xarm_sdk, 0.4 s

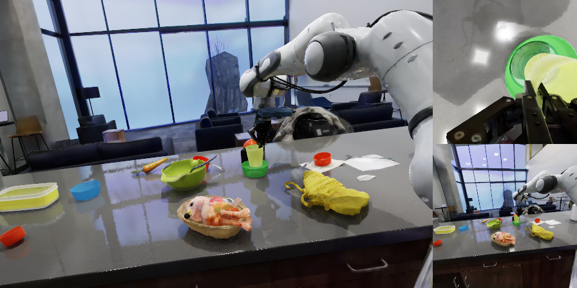R 670 -325 117, 3 12 -99, 41 90 12, 5. Camera 27 492 425, 73 -64 -25, -67 -73 -11
arm.set_servo_cartesian([670.4, -324.8, 117.0, 172.9, -1.0, 155.7])
arm.set_gripper_position(49)

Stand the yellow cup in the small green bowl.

arm.set_servo_cartesian([672.2, -325.5, 91.9, 172.9, -0.1, 155.9])
arm.set_gripper_position(5)
